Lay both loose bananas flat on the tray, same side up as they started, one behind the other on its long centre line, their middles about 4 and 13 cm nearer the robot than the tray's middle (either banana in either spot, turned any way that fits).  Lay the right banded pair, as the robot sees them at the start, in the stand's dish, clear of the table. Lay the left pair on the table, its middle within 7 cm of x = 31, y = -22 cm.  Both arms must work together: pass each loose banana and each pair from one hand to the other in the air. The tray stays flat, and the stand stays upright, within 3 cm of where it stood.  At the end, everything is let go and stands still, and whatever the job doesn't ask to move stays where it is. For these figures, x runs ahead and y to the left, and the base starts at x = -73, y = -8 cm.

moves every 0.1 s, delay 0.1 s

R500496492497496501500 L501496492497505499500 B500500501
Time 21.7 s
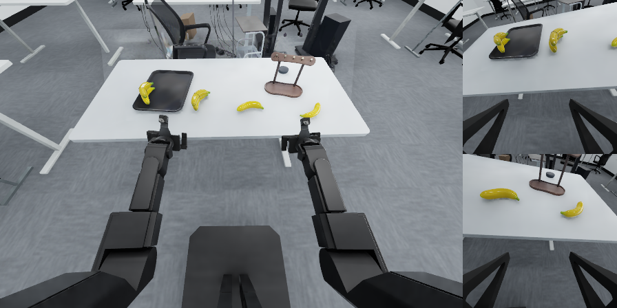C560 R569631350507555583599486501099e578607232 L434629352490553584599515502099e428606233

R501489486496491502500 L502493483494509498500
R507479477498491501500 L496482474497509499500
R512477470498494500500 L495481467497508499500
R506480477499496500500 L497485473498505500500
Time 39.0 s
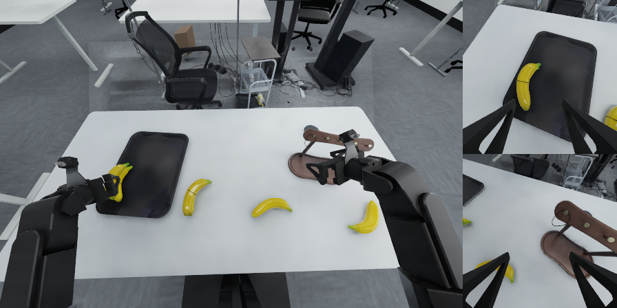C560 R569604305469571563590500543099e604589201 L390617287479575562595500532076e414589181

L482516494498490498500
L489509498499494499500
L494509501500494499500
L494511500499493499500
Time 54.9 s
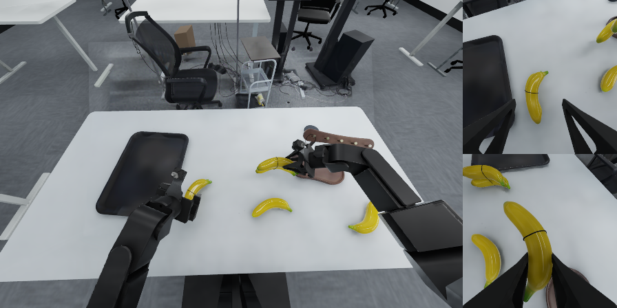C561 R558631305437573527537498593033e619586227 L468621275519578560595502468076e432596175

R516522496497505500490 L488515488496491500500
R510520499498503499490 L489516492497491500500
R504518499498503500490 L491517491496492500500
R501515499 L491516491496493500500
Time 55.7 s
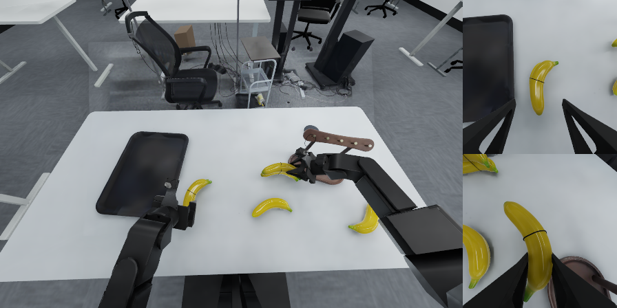C561 R563641305439574529541499591033e618587225 L464627272510580559599500483076e438594168

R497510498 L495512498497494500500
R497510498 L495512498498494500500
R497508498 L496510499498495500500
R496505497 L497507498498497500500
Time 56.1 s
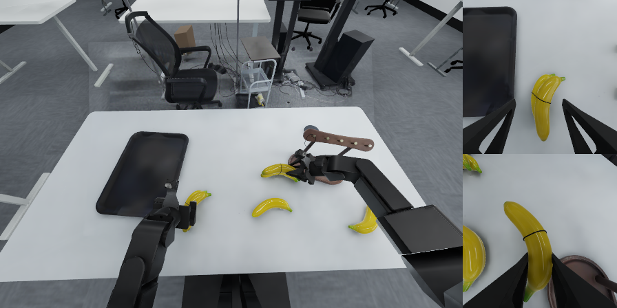C561 R563643305439574529542499591033e618588225 L463630272507581558599500489076e441595168

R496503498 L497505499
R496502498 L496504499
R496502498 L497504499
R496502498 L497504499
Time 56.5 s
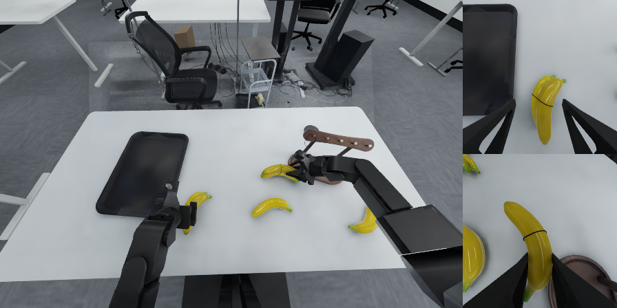C561 R563644305439574529542499591033e618588225 L463630272506582557599500490076e442595168

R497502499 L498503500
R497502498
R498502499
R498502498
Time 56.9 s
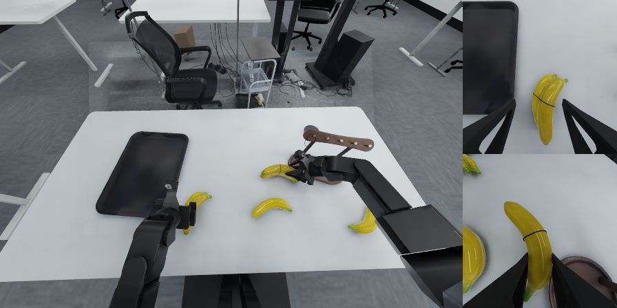C561 R562644305439574529542499591033e617588225 L462631272505582557600500491076e442595168

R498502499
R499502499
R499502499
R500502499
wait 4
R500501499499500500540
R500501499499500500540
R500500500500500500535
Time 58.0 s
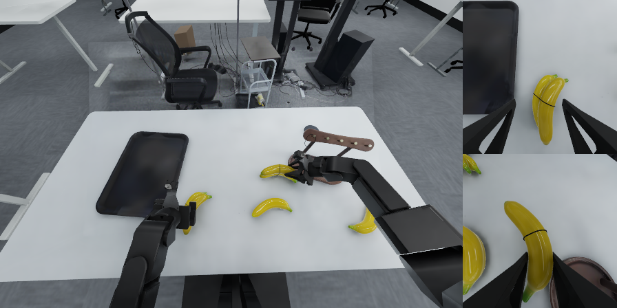C561 R561646304439575526541501591058e617588225 L462631272505582557600500491076e442595168

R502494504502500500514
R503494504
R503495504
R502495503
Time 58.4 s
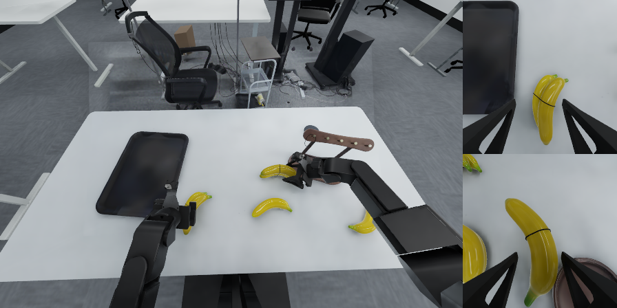C561 R561646304439574527541501591072e617589225 L462631272505582557600500491076e443594167

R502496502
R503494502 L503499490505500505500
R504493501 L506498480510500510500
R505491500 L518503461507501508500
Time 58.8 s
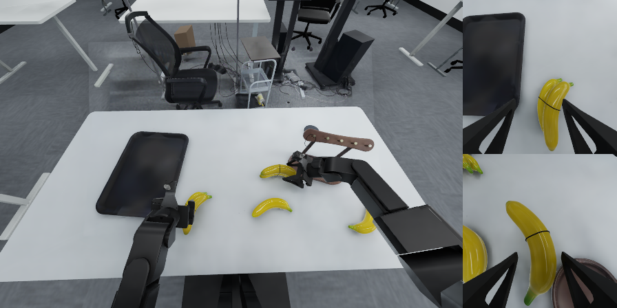C561 R561643305438574527541501591072e617588225 L461630268495575566599513493076e446590161

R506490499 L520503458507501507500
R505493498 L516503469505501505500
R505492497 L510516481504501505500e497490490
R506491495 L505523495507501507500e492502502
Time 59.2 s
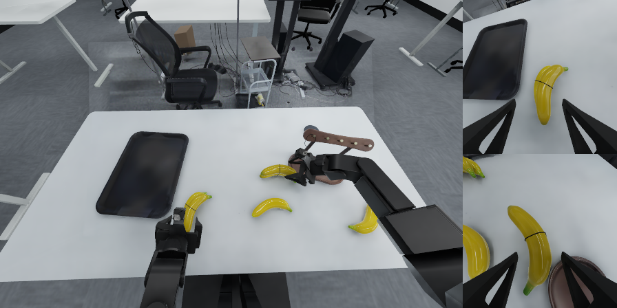C561 R562640305438574528541500591072e619587225 L464631259488567573598521497076e450583152

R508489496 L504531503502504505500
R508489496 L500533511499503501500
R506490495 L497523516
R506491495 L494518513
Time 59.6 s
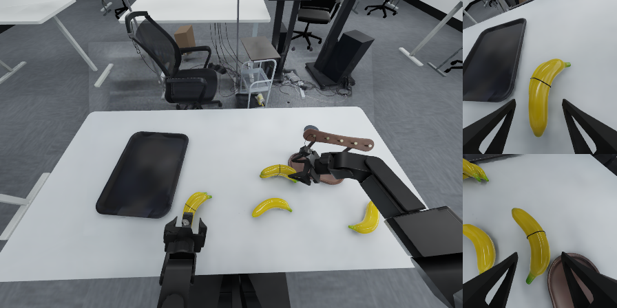C561 R564635304439574528541500591072e621585224 L465642262487565575597525495076e449586155

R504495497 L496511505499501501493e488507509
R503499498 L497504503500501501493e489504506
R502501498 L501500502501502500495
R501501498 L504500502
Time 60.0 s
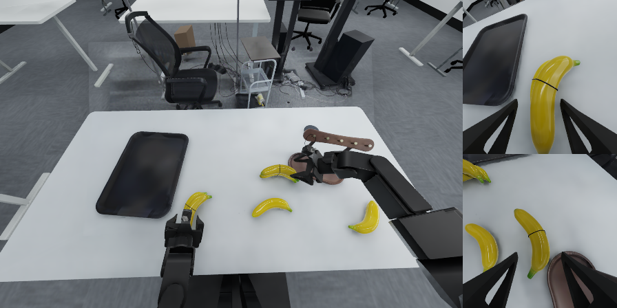C561 R565634304439574528541500591072e622584223 L463645262486565575596526496069e447588158

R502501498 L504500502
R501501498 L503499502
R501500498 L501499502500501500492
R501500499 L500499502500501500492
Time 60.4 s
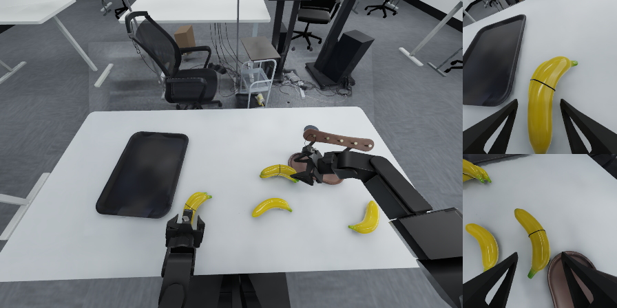C561 R565634303439574527541500591072e622584223 L464645263487565575597525495066e447588158

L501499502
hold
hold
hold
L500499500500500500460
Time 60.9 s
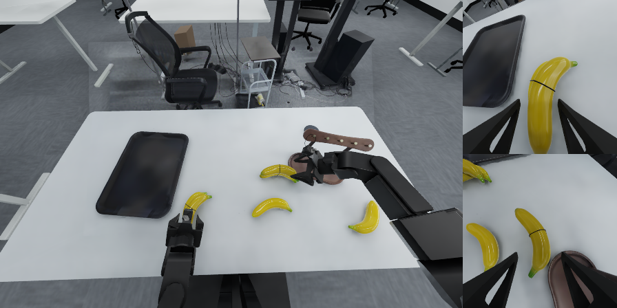C561 R565634303439574527541500591072e622584223 L464645263487565575597525495061e446588158

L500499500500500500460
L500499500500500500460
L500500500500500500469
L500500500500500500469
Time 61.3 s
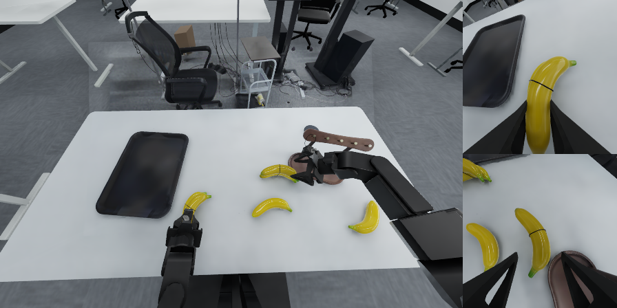C561 R565634303439574527541500591072e622584223 L464645263487565575597525495032e446588158

L500500500500500500469
R500495500502500501506 L500489500
R499490500504500502506 L500479500
R497485499505499502500 L502465503503505501490
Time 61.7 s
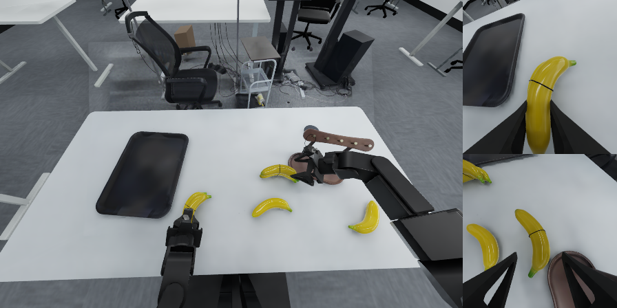C561 R565632303437572529541499591076e622584222 L464642264487566574597525494031e445588158

R495483499506499501500 L504459504504510502490
R496487500505499501500 L502469502503508502490
R495487499505498501500 L507472509503508502490
R494486500505499501500 L516473514502511502490
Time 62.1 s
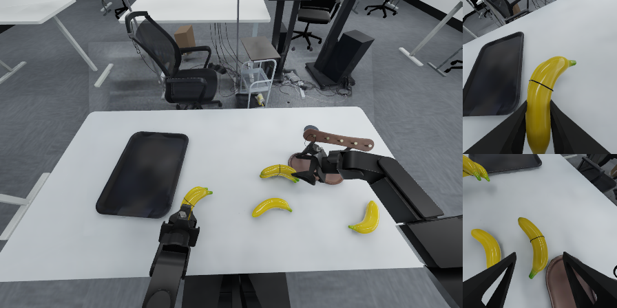C561 R563627303435569533541494591077e623584219 L466632265495565576594528483031e439587159

R493484500505499501500 L517469519504512502490
R491482500505499501500 L517468527506510502490
R489480500506499502500 L521472526505510502490
R487478499507498502500 L524474527505510501490
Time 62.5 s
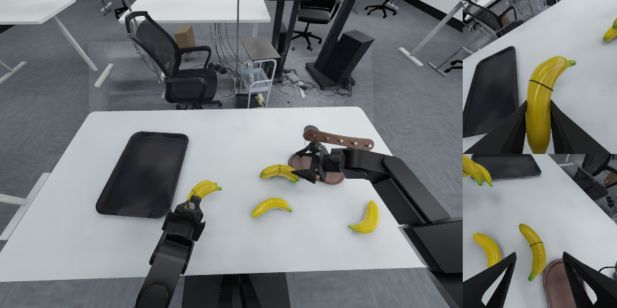C561 R561620304434565537540488591077e623583218 L475623272506564577589531468031e436591165

R491487499504499501500 L513481518505506501490
R490487500504499502500 L514483518504505501490
R488485500505499502500 L520485520502508502490
R485480500506499503500 L525479529505509501490
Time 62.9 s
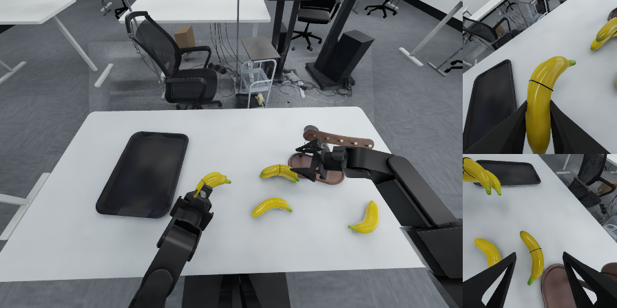C561 R558614304433562541539483590077e623584217 L482618279513563577584534458031e435597174

R488486499504499502500 L514482521504504500490
R486487499504499503500 L516487517503505499490
R484485500505499503500 L523487520502508500490
R481481500506498503500 L527483529503508500490
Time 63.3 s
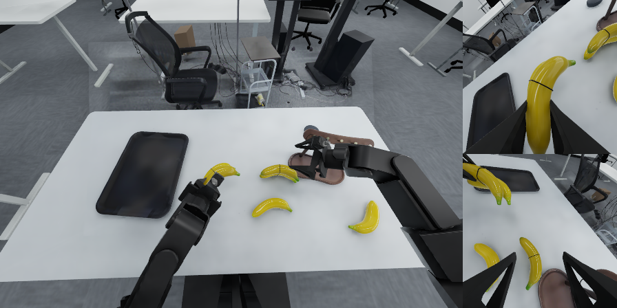C561 R555608304431558544539479590077e623584217 L489613286519560577578538451031e436602186

R486487500504498502500 L517488521503504499490
R487487502504499502500 L519495516501505500490
R485485503505500503500 L524498518499508501490
R481481502507499504500 L530491529502509500490
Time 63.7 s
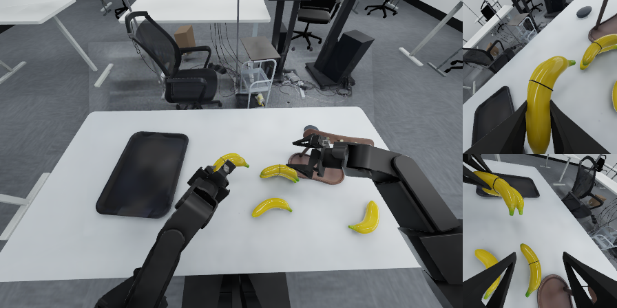C561 R551604304430555545538476589077e621585217 L497610294526560576572540444031e438606198

R487487502505499502500 L518491521503505500490
R488488503505499502500 L519497516500506500490
R486487504506499503500 L524499518499509501490
R483484504507499503500 L526492527502509501490
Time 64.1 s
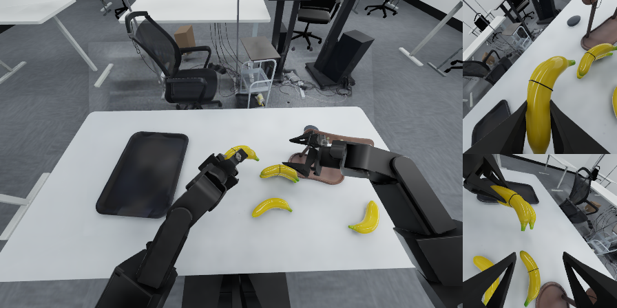C561 R547600303428550547538472588077e619587217 L505607302533558574565543437031e440608211

R488488504505499502500 L516493518502504500490
R490489505505499502500 L514499511500505500490
R490490507506499502500 L516502509499507501490
R488489506506499503500 L515498514501507501490
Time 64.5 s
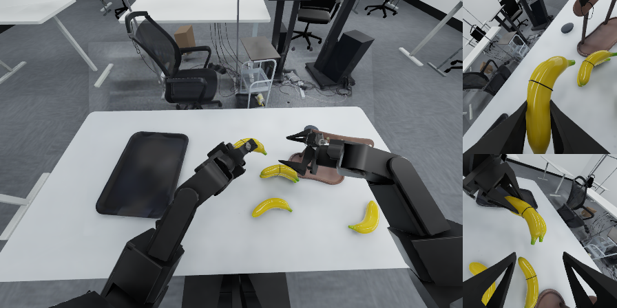C561 R544598304426546549538468587077e617589217 L511605308539557572558545432031e441609222

R489490505505500502500 L511496513501505500490
R491491505505500501500 L510500509500504501490
R492492504504499501500 L507501506
R493494505504499502500 L507500505500504500490
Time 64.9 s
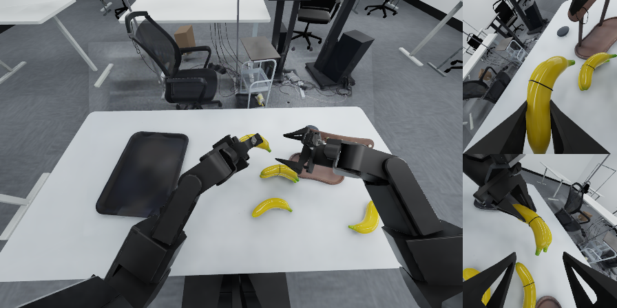C561 R541596305425543551538465586077e615591218 L513603312542557571553548430031e441608229

R492495507506499502500 L508500504500507500490
R491497507506500503500 L506500507501508501490
R492497507505500503500 L504501508502507502490
R493499505504500502500 L503502507501506502490
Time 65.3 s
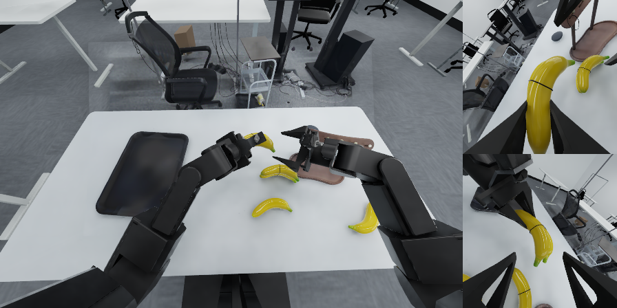C561 R539595306423537553538459583077e613592218 L516602313549556567545549425031e440607233

R496500504 L503502504500503501490
R497500503 L500502503
R498499503 L500503501
R498500503 L500503501
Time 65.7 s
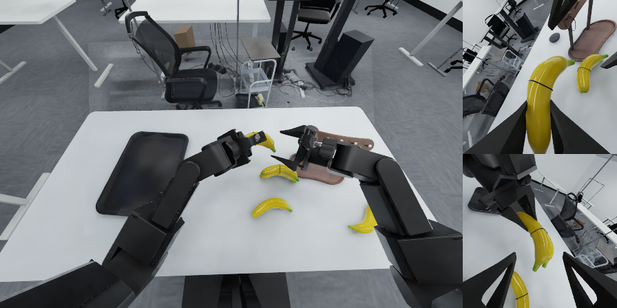C561 R538595307423536553538458582077e612593218 L517602314551556565542550424031e439606236

R498500502 L500503501
R500501502 L500503501
L500502500
L500501500
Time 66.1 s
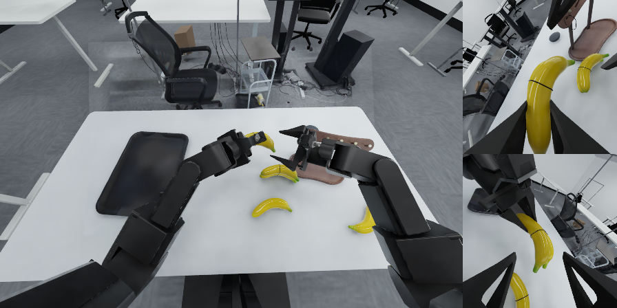C561 R538595307423535553538458582077e611594218 L517602314551556565542550424031e439606236

hold
hold
R494506509501500501500
R489513518501500503500
R485518519499499504500
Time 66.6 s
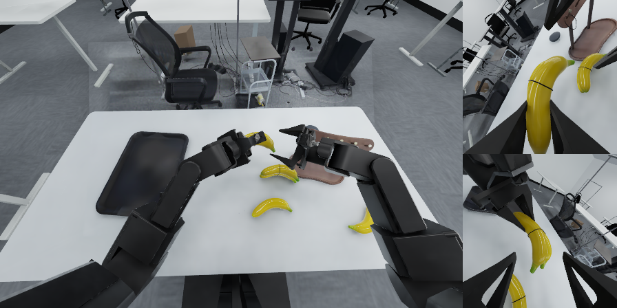C561 R536597312423532555539457581077e609595221 L517603314551556565542550424031e439606236

R484522516498499502500
R487519512
R487516509
R492510503499499501493
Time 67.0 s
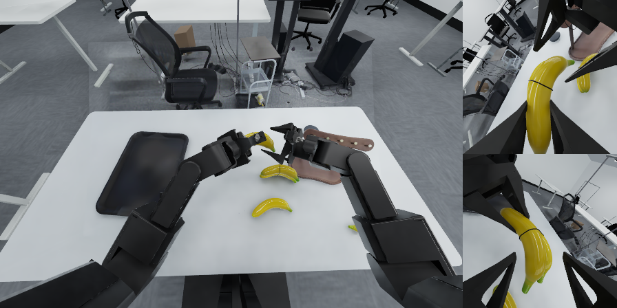C561 R533603317423532555540458581077e605597224 L517603314551556565542550424031e439606236

R495505499499499501493
R497503497499499500495
R497503497
R497502497
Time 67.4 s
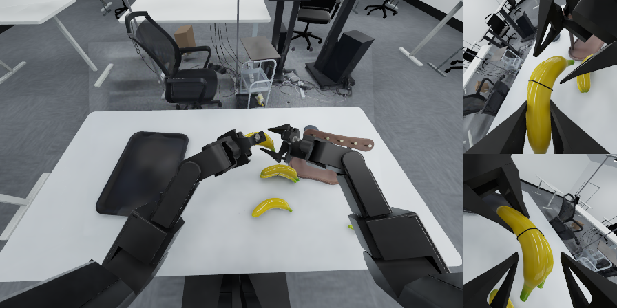C561 R532603318422531555540458581069e604598225 L517603314551556565542550424031e439606236

R497502497
R498502498499499500492
R499501498500499500492
hold
hold
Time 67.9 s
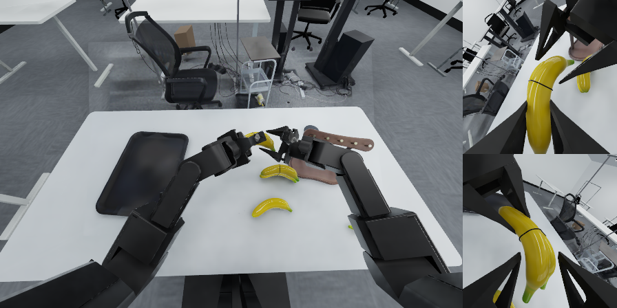C561 R531604317422531554540459582061e604598226 L517603314551556565542550424031e439606236

hold
hold
R500500500500500500460
R500500500500500500460
R500500500500500500460
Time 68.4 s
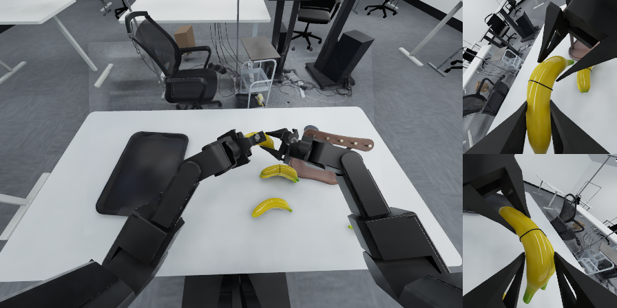C561 R531604317421532553539459582034e604598226 L517602314551556565543549424031e439606236

R501499501500501500467
R501499501500501500467
R501499501500501500467
L500500500500501500540
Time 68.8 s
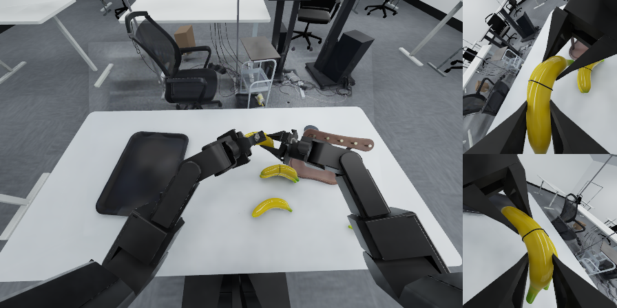C561 R531604317421532553539459582034e604598226 L517603314551556565543549424031e439606236

L500500499500501500540
L500500500500500500540
L500500500500500500521
L500500500500500500507
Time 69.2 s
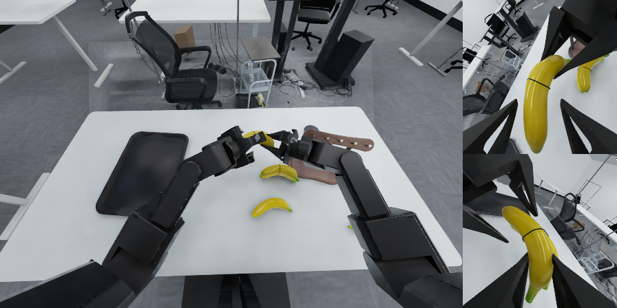C561 R531604317422532554540459582033e604598226 L517603314551556565542550424074e439606236

hold
hold
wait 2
L497489491
L494479483
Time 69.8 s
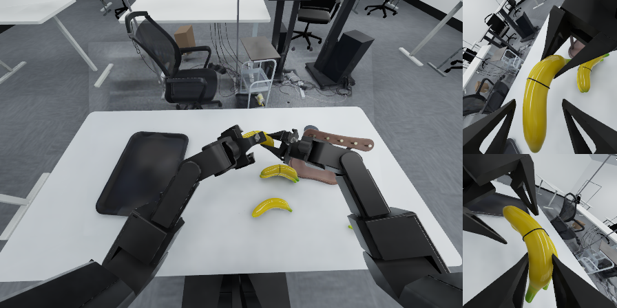C561 R531604317422532554540459582033e604598226 L517603313550558564542549423075e439606236

L493466478
L491466475
L492474482
R509496498496505500490 L496485492
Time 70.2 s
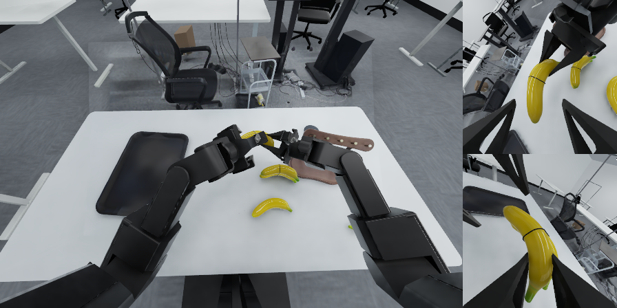C561 R531604317422532554540459582033e604598225 L515592305551557564541549424075e438606235

R517493496491511501490 L498495498
R527497493492511501490 L498498499
R530506488493509501490 L498498499
R527509491494508499490 L498498499
